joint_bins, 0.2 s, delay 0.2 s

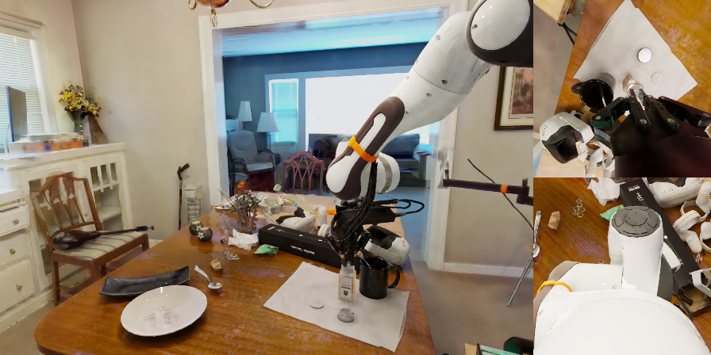R joints -21 5 -14 -138 2 145 12, 401 -292 121, 0 0 -100, 77 64 0, 15. Camera 225 542 535, 45 -87 -20, -89 -46 -1

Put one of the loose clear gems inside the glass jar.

128 128 128 128 128 128 128 0
